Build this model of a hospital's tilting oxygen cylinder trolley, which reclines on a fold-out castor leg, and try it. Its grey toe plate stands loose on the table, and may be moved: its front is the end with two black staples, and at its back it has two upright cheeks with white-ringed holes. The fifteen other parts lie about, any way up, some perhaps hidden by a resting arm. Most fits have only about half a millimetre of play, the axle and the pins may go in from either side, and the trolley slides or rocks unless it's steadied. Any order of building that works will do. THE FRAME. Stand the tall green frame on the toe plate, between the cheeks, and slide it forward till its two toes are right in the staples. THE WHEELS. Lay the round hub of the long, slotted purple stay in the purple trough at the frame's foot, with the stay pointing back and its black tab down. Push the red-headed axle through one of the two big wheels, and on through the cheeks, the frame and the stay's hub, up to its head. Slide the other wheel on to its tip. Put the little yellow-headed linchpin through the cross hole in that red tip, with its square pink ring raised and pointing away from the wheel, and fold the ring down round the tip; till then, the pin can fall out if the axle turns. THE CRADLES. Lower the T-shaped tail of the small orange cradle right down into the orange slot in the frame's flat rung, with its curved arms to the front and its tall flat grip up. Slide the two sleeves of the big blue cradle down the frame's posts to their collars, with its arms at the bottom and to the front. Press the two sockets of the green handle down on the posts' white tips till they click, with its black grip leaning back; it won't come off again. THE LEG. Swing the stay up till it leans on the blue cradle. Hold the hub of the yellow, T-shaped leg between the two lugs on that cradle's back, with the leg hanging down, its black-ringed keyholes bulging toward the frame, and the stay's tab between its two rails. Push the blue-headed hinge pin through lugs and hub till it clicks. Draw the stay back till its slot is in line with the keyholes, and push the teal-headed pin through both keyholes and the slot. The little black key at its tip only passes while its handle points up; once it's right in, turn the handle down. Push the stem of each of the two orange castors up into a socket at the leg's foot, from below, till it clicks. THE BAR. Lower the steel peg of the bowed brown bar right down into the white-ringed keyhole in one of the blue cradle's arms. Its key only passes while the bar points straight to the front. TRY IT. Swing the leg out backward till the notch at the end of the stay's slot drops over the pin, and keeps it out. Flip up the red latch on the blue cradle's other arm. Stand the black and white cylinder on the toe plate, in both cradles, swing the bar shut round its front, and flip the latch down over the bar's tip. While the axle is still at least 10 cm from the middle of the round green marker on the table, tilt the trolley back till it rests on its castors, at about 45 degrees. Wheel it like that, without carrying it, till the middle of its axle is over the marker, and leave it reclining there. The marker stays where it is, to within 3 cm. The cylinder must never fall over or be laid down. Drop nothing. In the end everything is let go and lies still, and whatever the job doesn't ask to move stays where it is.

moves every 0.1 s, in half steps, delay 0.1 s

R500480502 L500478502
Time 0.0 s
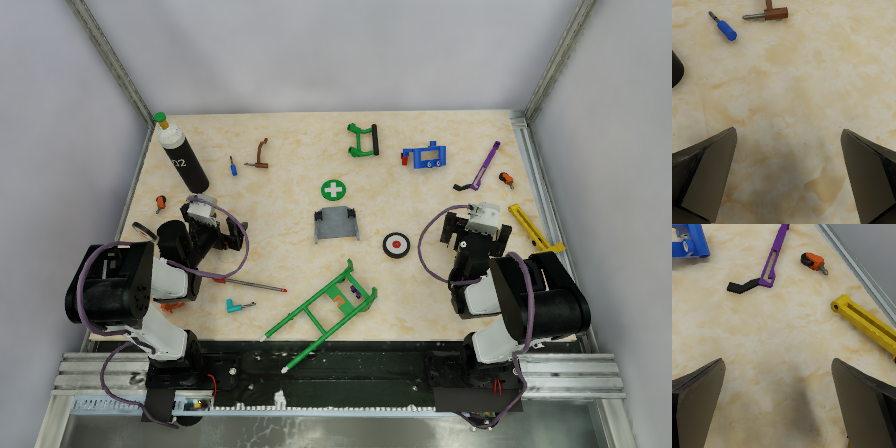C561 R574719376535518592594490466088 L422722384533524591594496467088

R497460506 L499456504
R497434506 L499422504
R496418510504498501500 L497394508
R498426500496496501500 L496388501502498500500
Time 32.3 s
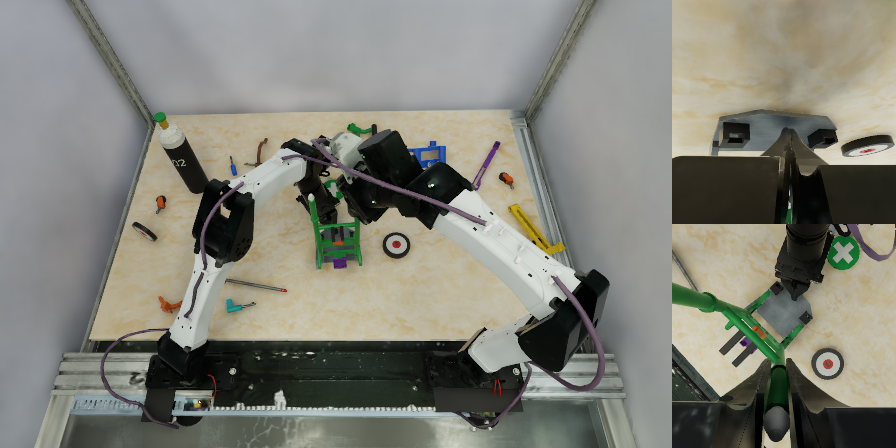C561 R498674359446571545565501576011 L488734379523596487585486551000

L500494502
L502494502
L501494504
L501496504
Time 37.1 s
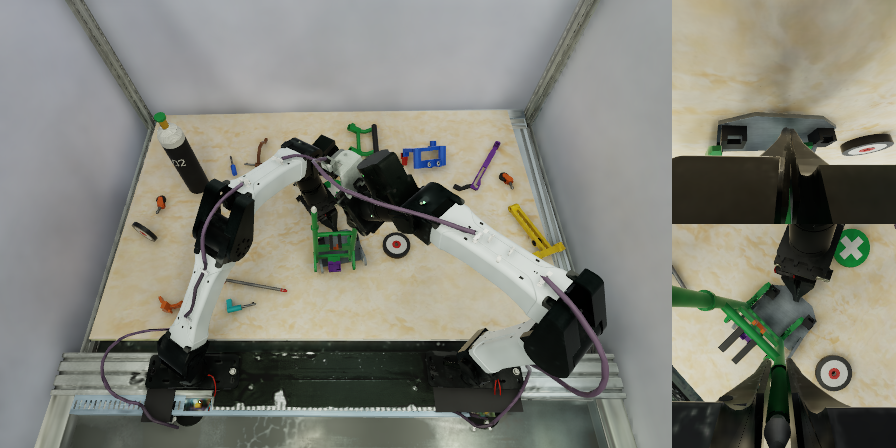C561 R497685360445570546564501577012 L488734379523597487585487551000

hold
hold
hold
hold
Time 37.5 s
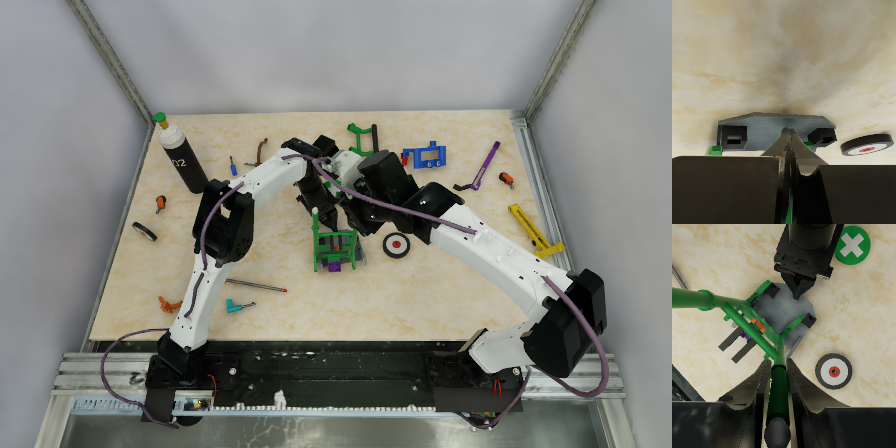C561 R498686359445570545564501576012 L488734379523597487585487551000

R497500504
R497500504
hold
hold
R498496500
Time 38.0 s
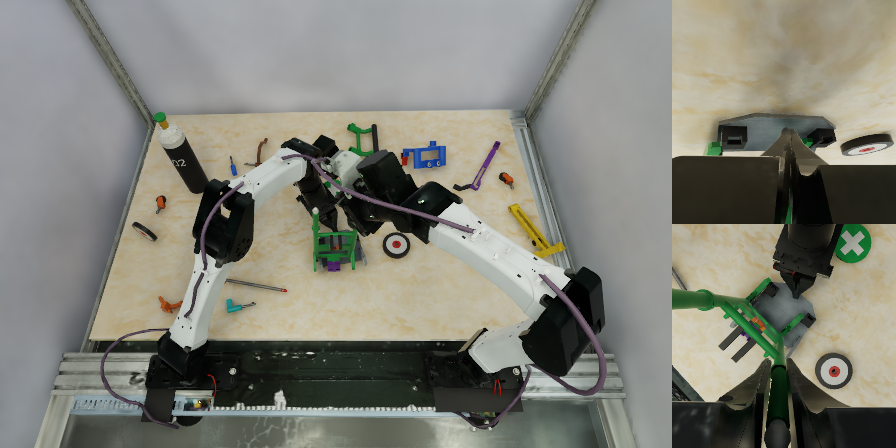C561 R498686360446571545565501576012 L488734379523597487585487551000

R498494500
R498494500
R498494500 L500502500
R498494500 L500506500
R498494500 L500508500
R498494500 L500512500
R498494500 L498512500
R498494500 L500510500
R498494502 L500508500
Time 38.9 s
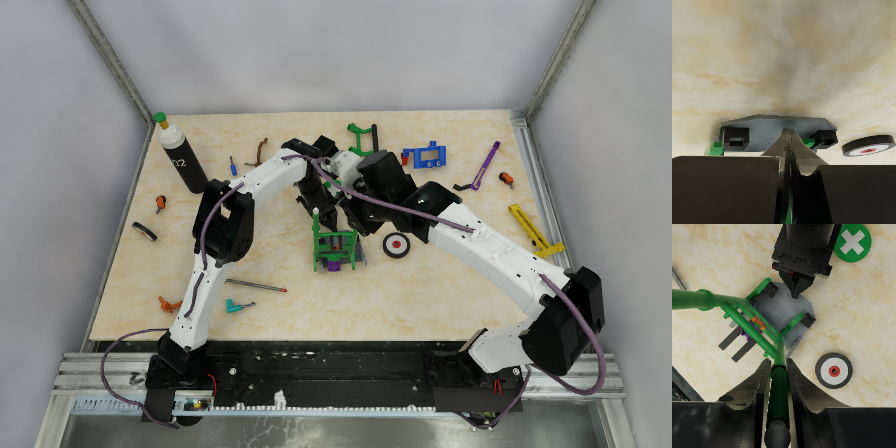C561 R498687360446571545565501576012 L488734378523597487585487551000

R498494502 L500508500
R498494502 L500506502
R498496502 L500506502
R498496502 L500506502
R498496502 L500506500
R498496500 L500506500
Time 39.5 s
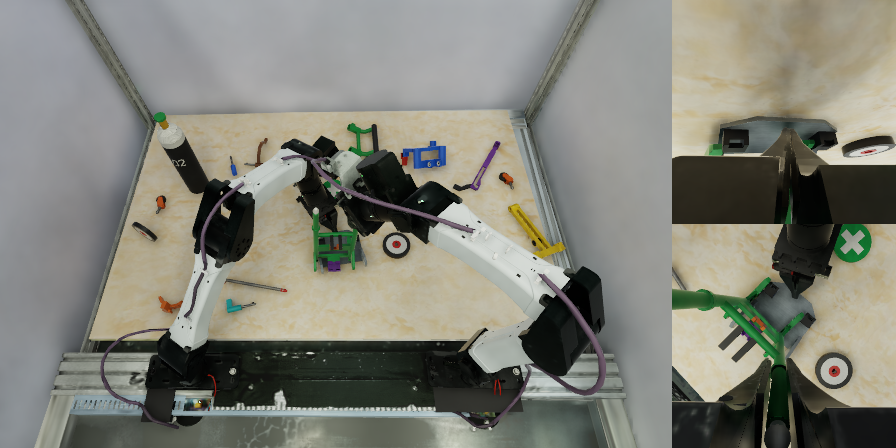C561 R498687360446571545565501576012 L488734378523597487585487551000

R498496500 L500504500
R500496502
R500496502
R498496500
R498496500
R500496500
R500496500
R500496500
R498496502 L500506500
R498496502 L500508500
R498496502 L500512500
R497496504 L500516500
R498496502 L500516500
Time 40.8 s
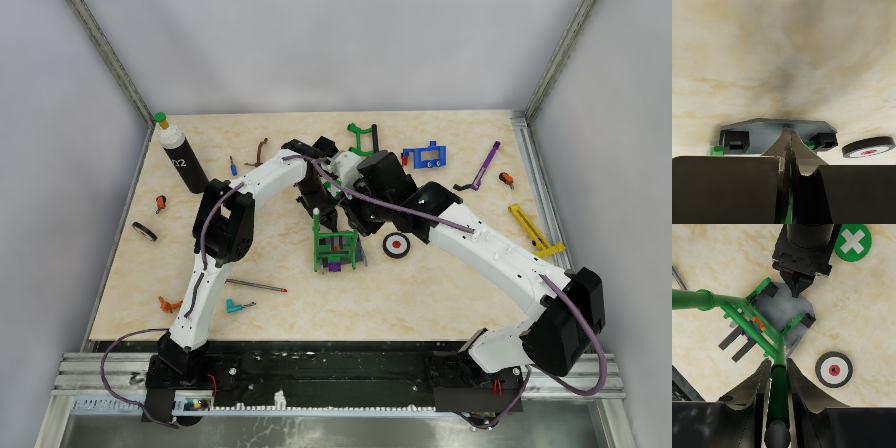C561 R498687360446571545565501576012 L488735378523597487585487551000

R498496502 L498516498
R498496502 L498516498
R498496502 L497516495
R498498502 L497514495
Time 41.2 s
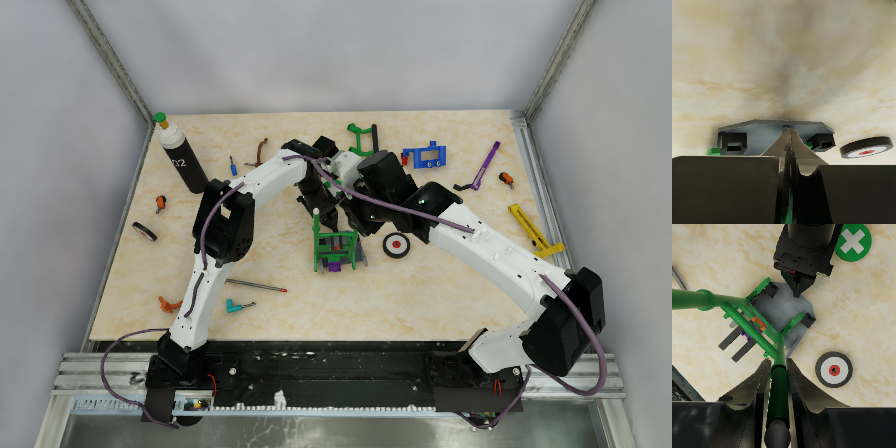C561 R498687360446571545565501576012 L488735379523597488585486551000

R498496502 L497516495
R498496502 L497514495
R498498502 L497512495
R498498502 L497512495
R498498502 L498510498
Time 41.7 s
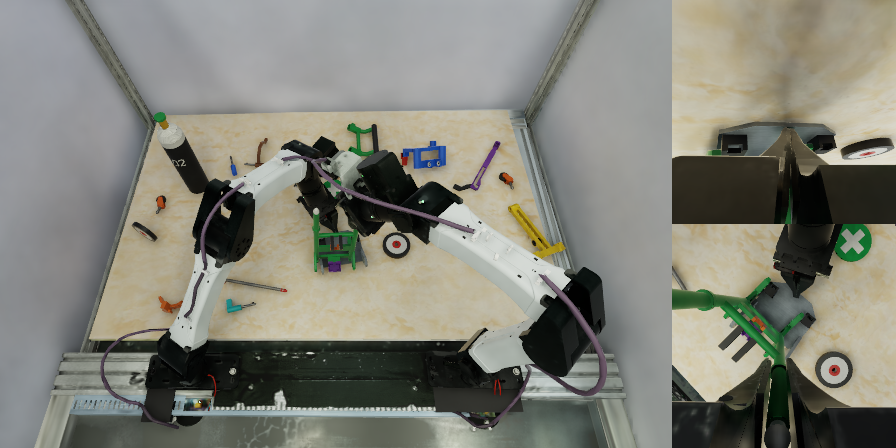C561 R498687359446571545565501576012 L488735379523596488585486551000

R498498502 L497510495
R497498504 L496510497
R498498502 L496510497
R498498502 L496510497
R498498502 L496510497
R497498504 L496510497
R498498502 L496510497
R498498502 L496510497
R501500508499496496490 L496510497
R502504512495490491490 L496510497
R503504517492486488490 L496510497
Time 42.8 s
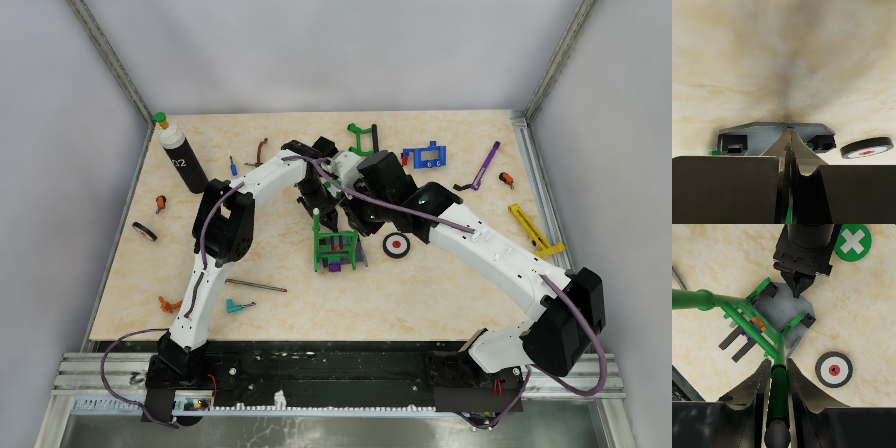C561 R498686359446571545564501577012 L489735379524596488584485552000

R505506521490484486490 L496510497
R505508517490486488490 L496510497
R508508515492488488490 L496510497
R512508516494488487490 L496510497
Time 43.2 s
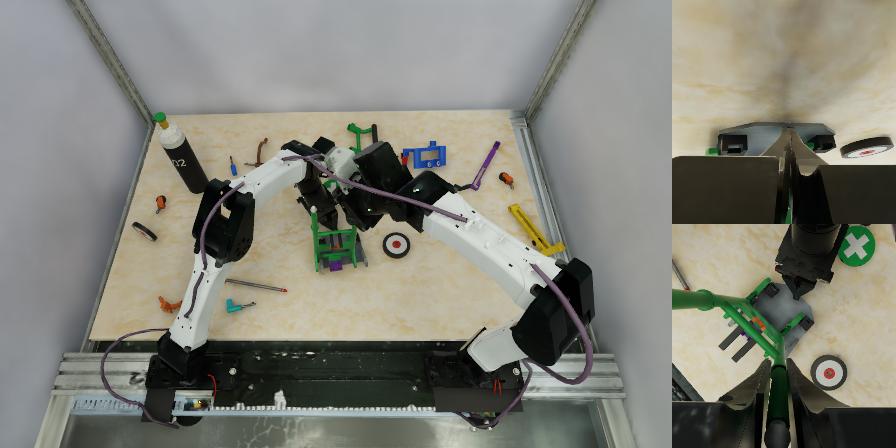C561 R497686361446574540560500580012 L489735379524596487584485552000

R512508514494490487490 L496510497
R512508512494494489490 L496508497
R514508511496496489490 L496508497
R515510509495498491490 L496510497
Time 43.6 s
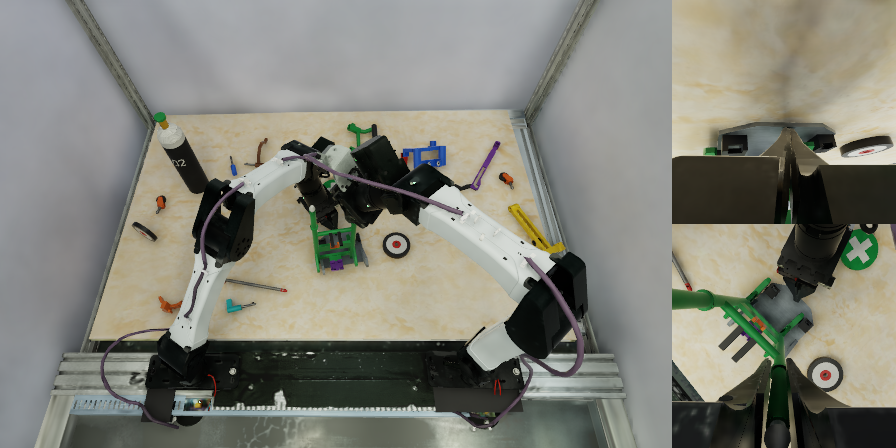C561 R496686362445575537556500583012 L489735378525596487584485552000

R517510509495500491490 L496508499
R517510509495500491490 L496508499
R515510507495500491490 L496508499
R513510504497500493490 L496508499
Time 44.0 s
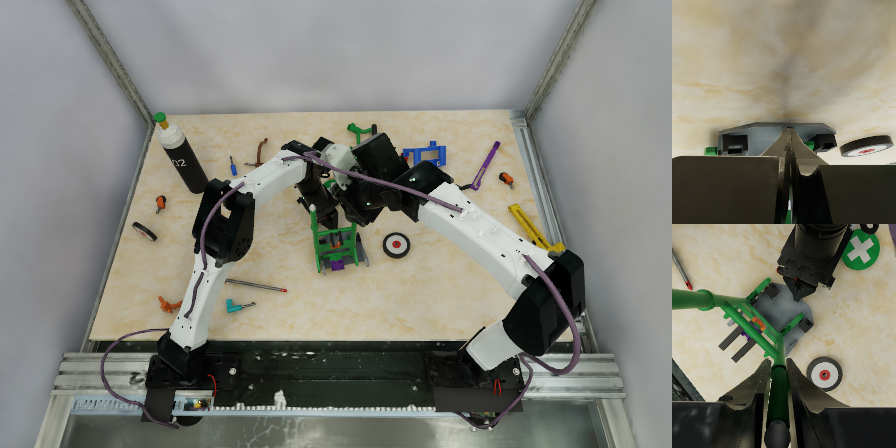C561 R496686363445576535555501583012 L489735378525596487584485552000

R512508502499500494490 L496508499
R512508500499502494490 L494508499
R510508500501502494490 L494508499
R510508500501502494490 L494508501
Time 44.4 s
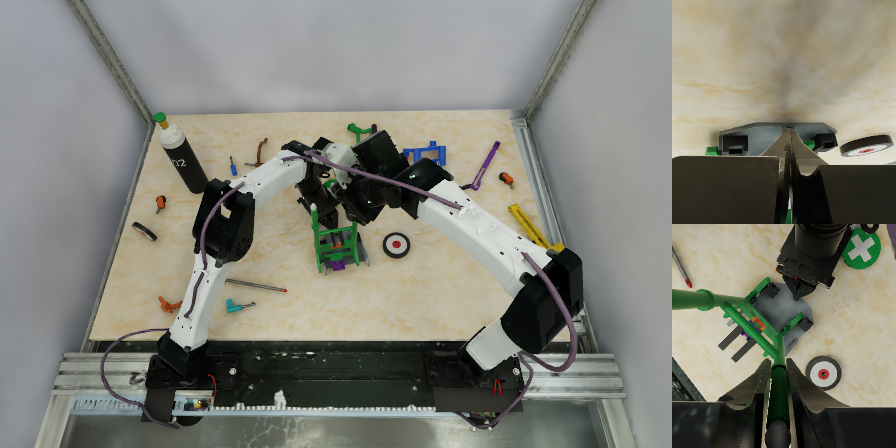C561 R497686363445576534554501584012 L489735378525596487584485552000

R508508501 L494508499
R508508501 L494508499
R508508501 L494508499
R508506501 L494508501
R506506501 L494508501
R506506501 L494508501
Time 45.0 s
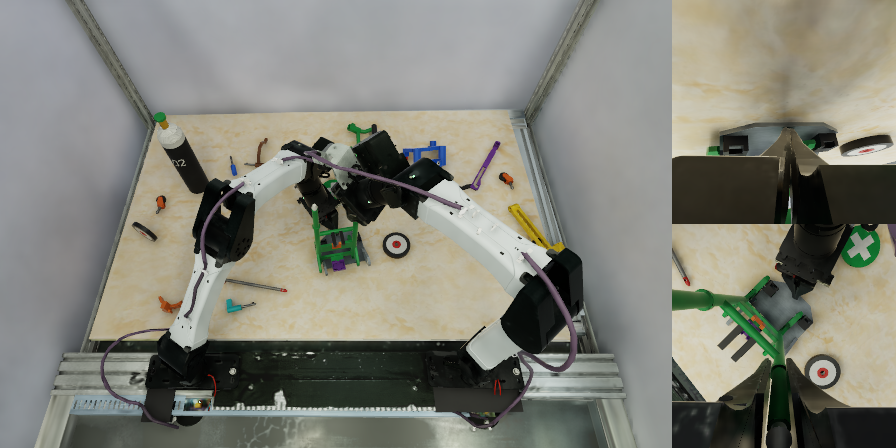C561 R497686363446577534554501584012 L489735378525596487584485552000

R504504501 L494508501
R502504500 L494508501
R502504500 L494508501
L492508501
